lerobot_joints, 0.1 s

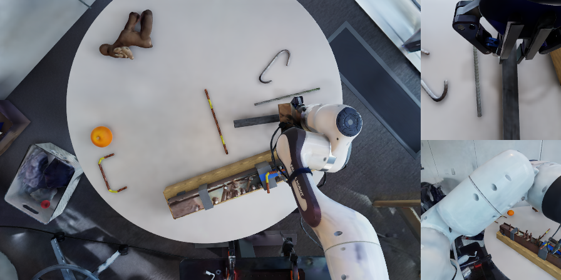R joints -10 56 7 -82 5 136 70, 705 -31 37, -2 17 -99, -99 -15 -1, 27. Camera 757 231 1100, -13 1 -99, 1 -100 -1
{"j1.pos": -10.4, "j2.pos": 56.0, "j3.pos": 6.5, "j4.pos": -82.1, "j5.pos": 5.3, "j6.pos": 135.9, "j7.pos": 70.1, "grip.pos": 31}

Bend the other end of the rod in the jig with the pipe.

{"j1.pos": -9.8, "j2.pos": 57.8, "j3.pos": 6.7, "j4.pos": -80.9, "j5.pos": 5.4, "j6.pos": 136.1, "j7.pos": 70.6, "grip.pos": 0}
